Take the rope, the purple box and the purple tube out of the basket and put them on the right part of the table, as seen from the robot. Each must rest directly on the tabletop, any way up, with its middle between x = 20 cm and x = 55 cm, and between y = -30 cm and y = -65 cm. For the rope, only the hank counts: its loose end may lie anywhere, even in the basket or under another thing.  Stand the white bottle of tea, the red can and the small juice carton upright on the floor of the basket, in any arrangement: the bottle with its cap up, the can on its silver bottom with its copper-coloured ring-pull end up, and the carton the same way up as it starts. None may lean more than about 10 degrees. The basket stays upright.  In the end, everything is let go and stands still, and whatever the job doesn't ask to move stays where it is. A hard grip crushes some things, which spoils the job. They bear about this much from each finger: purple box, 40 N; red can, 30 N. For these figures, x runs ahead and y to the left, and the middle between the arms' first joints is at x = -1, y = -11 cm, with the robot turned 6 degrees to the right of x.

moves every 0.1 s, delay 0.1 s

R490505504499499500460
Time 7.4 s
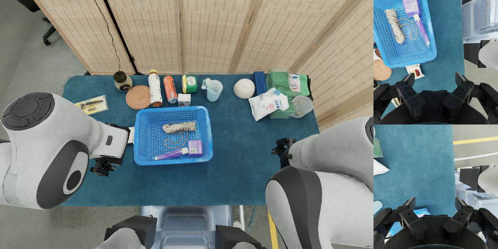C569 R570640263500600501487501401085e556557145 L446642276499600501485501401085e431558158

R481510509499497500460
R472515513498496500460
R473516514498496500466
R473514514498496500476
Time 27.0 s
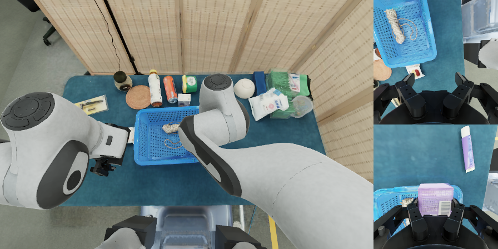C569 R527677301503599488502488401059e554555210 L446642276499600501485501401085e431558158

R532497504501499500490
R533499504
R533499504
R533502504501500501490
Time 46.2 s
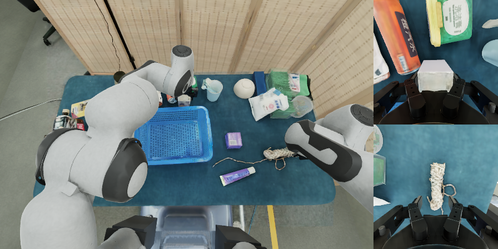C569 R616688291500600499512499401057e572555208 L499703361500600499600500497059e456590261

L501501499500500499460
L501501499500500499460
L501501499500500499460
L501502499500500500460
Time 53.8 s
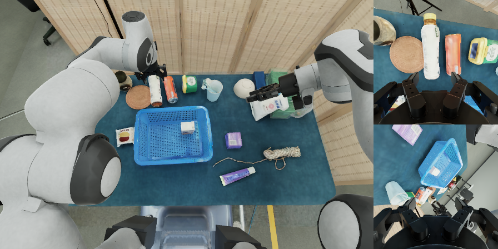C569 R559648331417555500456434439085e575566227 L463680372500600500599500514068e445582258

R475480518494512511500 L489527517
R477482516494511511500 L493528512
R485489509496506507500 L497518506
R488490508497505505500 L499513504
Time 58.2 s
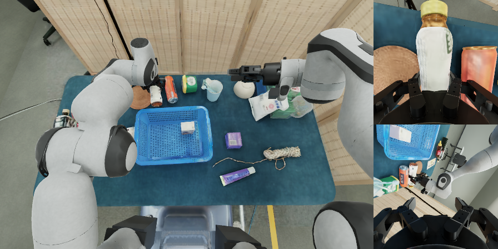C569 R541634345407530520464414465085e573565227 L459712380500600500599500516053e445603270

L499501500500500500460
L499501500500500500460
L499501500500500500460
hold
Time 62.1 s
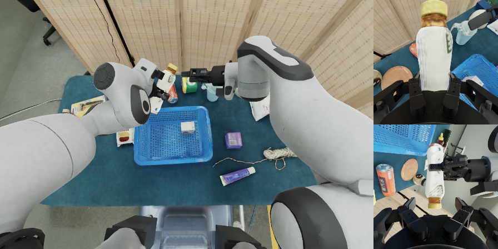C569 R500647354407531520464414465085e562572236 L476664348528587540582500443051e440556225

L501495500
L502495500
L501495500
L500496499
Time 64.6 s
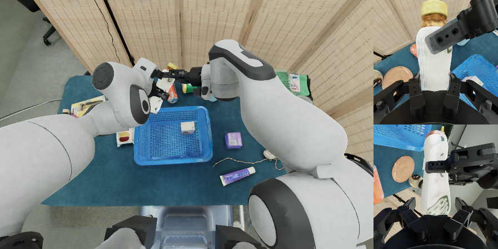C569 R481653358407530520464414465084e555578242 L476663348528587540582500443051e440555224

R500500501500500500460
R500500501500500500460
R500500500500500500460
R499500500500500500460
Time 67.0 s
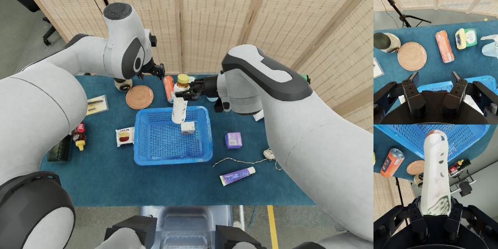C569 R497647337414546520460462417057e558560221 L466659361503599513600499492068e439564241

R515497469514495493490 L517526511494490501500
R512499467512496495490 L518527511495490501500
R508499467511497496490 L518528510495490501500
R506503466509498498490 L515530509496492501500
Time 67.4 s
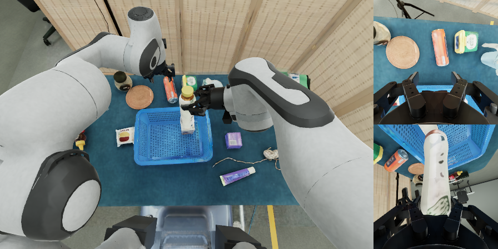C569 R502646325416550523464482408057e558555208 L475669365501600506600499507068e443572250

R505503467508499498490 L512532508496493501500
R502504466506500499490 L509534507497494501500
R501505467505501500490 L507535505497495501500
R500509468505500500490 L504536504498496501500
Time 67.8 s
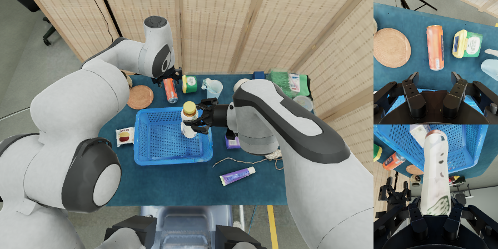C569 R504648311417549527465493407057e557551197 L482681367500600501599499517068e447581257

R501514470505500500490 L501537504
R501521477504500500490 L499536502
R500526482504500500490 L497533502
R500530491 L497519501
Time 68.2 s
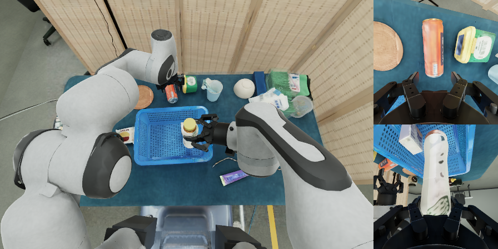C569 R504655300417547530465498406057e556550191 L483694368500600499598500519068e449588262

R500531497 L497508501
R499518501 L497501500
R499515502 L496503499
R500514501 L496505499
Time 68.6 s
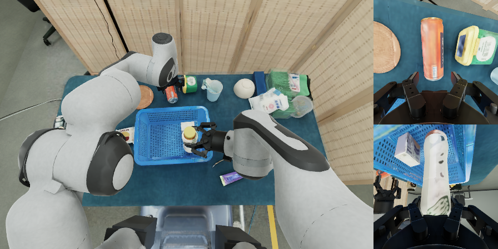C569 R504666298417547530465499406057e557552199 L483697368501600500598500520068e449589263

R500520500 L496505499
R500515500 L498503500
R500507502
R500506501
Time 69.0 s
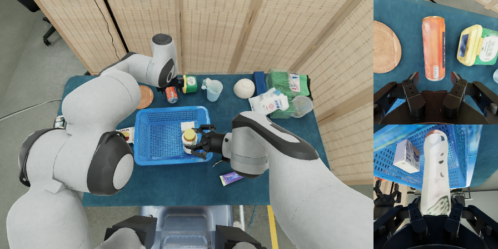C569 R504672298417547530465499406057e557553204 L483698368500600500598500520068e449589263

R500509500
R500509500
R500506501
R500506500
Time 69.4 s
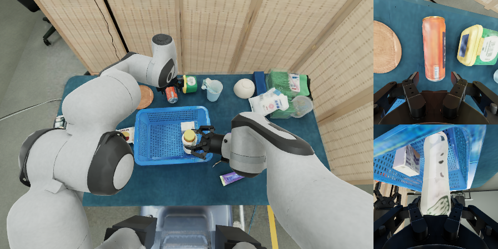C569 R504676298417547530465499406057e557554207 L482698368500600500598500520068e449589263

R500507500
R501504500500500500525
R501501500500500500525
R501501500500500500525
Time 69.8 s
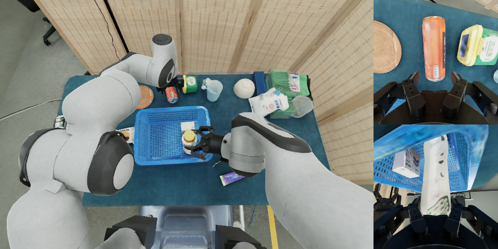C569 R503677298417547531465499406061e557554208 L482698368500600500598500520068e449589263

R501501500500500500518
R501502499500500499509
R501503498
R501502498
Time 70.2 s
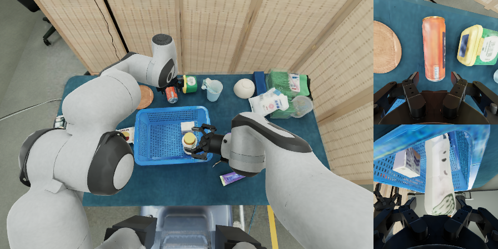C569 R503677299417547531465500406082e557554208 L482698368500600500598500520068e449590263

hold
hold
hold
hold
hold
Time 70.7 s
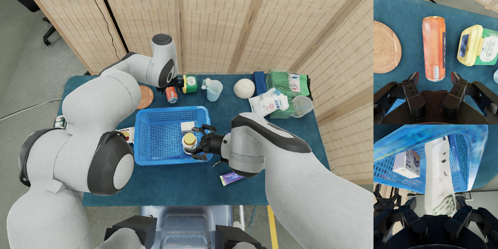C569 R504677298417547531465500406082e557554208 L482698368500600500598500520068e449590263

R510495496
R519489493
R527483491 L500512499500498500500
R527481490 L500524498
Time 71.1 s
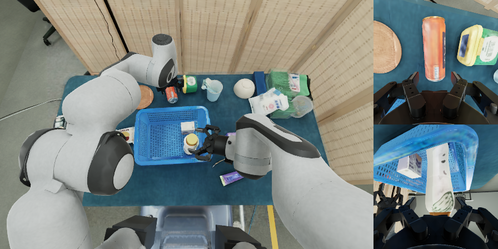C569 R509675297418548531465500407082e558553204 L482698368500600499598500520068e449590263

R523477496 L500529499
R519472502 L500523500
R515473505 L500512501
R509475508 L500511500
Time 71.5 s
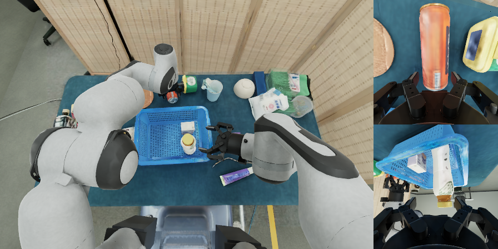C569 R518665296418547532464501407082e559551195 L482708368500600499598500521068e450594265

R505477510 L501513500
R503477512 L500513501
R502482508 L500509501
R502489505 L500504501
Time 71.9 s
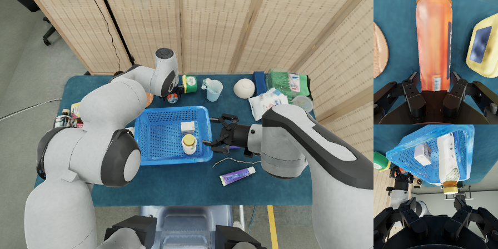C569 R521655301418547531465500406082e559550190 L482714368500600499598500521068e450597266

R502491504 L500502500
R502491504 L500502500
R502491504 L500503500
R501492503 L500502500
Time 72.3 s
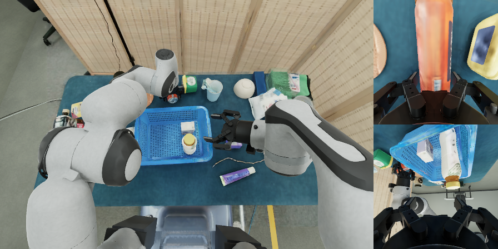C569 R521652303418547531465500406082e559550189 L482715368500600499598500521068e450598267

R501494502 L500501500
R501493502 L500501500
R501492503 L500502500
R500494502
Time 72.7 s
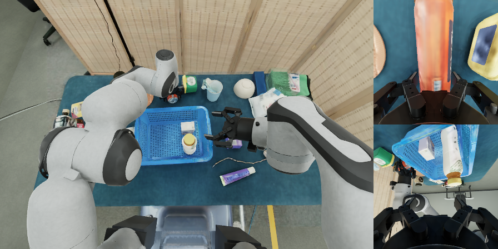C569 R522649304418547531465500406082e559550189 L483715368500600499598500521068e450598267

R500498501
hold
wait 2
L497500501
L495500503
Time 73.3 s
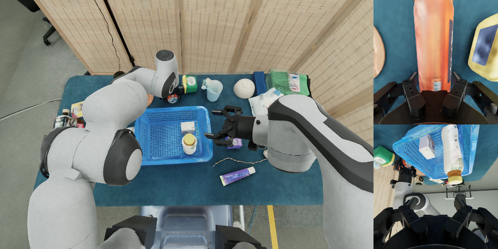C569 R522648304418547531465500406082e559550189 L482716368500600500598500521068e451598267

L496500506
L498500507
L499500507
L499500507
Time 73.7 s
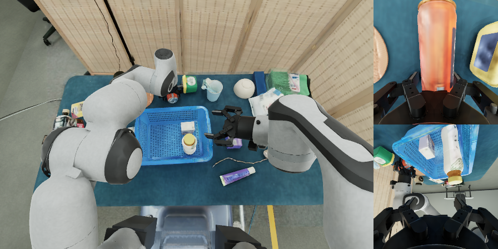C569 R522648304417547531465500406082e559550189 L481716370499600500598501521068e450600268

L499500504
hold
hold
hold
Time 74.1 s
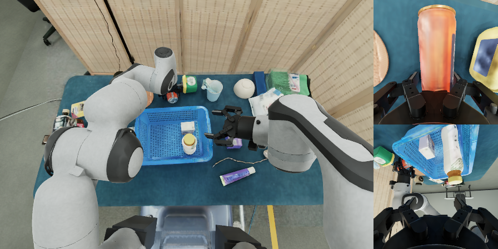C569 R522648304417547531465500406082e559550189 L481716372499600500598501521068e450601268

hold
L500500499499499499484
L500500499499499499484
L500500500500500500486
L500500501500500500495
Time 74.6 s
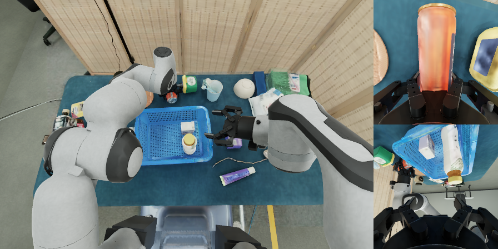C569 R522648304417547531465500406082e559550189 L481716371500600499598500522055e450601268

hold
hold
hold
R499498507496501502500 L500488499
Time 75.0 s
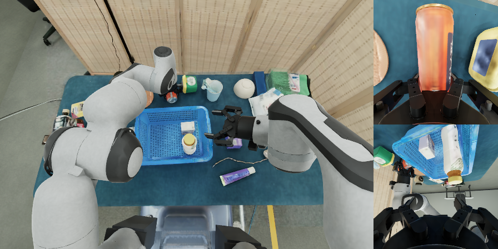C569 R522648304417547531465500406082e559550189 L481715372500600499598500522052e450601268

R498497515492502504500 L500474499
R497496521490503505500 L500460498501501500500
R497497520490503505500 L499458496
R497496518490503505500 L499464495501502500500
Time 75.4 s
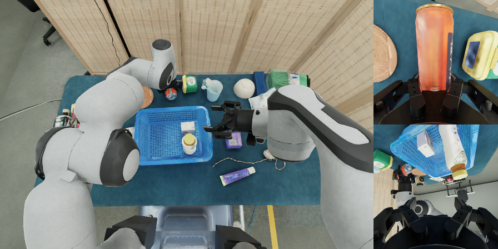C569 R521647310416546529462487409082e560551195 L481704372500600500598500521052e450596266

R498497513494502503500 L500478497
R498497515493502503500 L499476494503505499500
R497496517490503505500 L499471490506509498500
R496494522489503505500 L497463487507510498500
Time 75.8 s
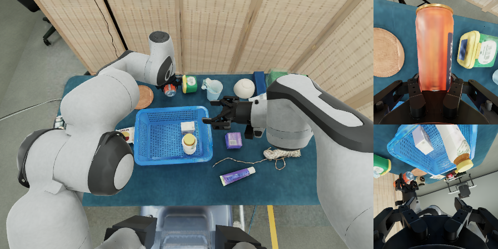C569 R520646317414544526459473413082e561552201 L481694370501600503599499515052e448587261

R496495527487504506500 L495464483508512498500
R495494529485505507500 L496470482510515498500
R494492533484505508500 L496476480512516498500
R494493533484505508500 L496477479511516498500
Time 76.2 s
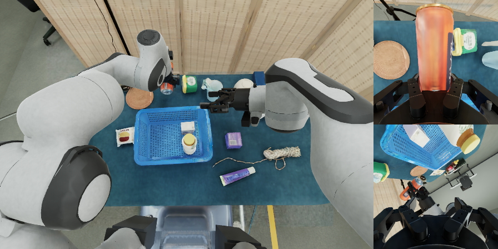C569 R518643328412540524457451424082e562556211 L479680364505599516600496495052e444573250

R494492532484505508500 L497479481511516497500
R494493532484505508500 L496481481510516497500
R493493533484505508500 L495483480511516497500
R492493533484505508500 L496483480511516497500
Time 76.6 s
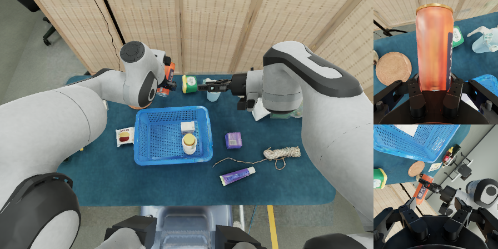C569 R516641341409536521459430442082e564562223 L478672357514595529595495470052e440563238

R486494532486505507494 L497483480511516497500
R482496529488504506494 L496483480510516498500
R487498517493502504495 L498489488506509498500
R487501512497502502500 L499493492504505499500
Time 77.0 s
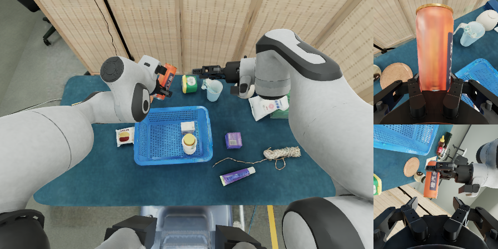C569 R510640353407531520463416460076e563568232 L476665350524589538586498449052e437557229

R487501509497502502500 L500495496504505500500
R481501511497502502500 L499494494504505499500
R486501509 L498495493502504499500
R492501506 L500496497
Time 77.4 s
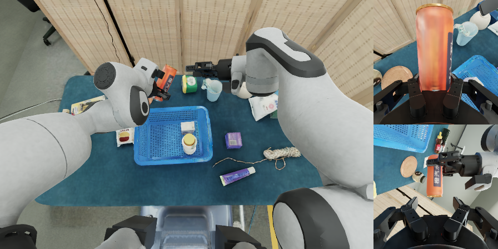C569 R504641356407531520464414464076e562571235 L476664348528587540582500443052e437556226

R493500503 L500498499
R491500503
R491501503
R493500503
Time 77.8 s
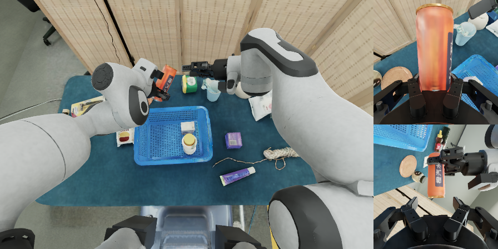C569 R501642357407531520464414464076e561572237 L476663348529587540582499443052e437556225

R494500504
R493500504
R495499503
R497499501
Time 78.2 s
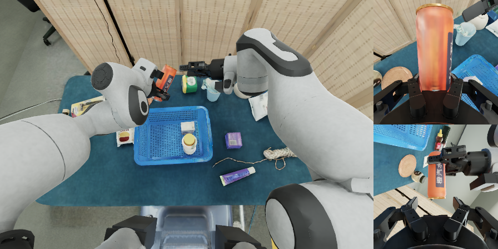C569 R499643358407530520464414464076e560573237 L476663347529587540582500442052e437555225

R499498501
R500498501
R500498501
R500498501
hold
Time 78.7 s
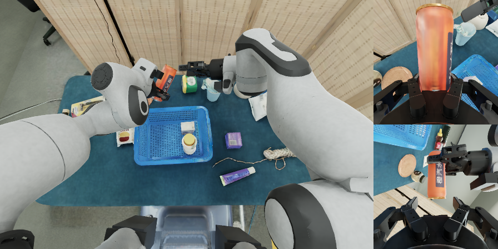C569 R499643358407530521464414465076e560573238 L476663347529587540582500442052e437555225

hold
hold
R491501502
R482503504
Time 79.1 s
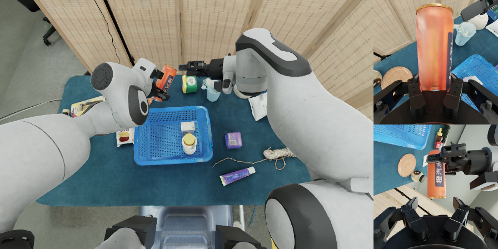C569 R498643358407530521464414464076e560573238 L476663347529587540582500442052e437555225

R473506506
R473508508
R486505505
R489504505
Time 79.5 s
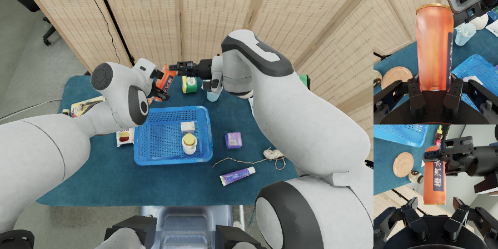C569 R488645360407530521464414464076e557575240 L476663347529587540582500442052e437555225

R489503504
R484505504
R488505504
R493503503
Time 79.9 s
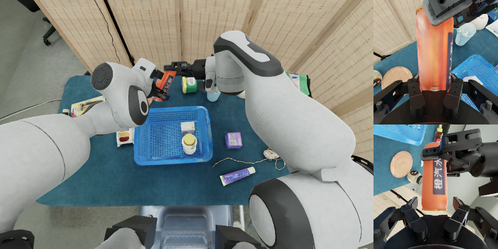C569 R483646361407530521464414464076e555577241 L476663347529587540582500442052e437555225

R495502503
R492503502
R492503503
R492502503
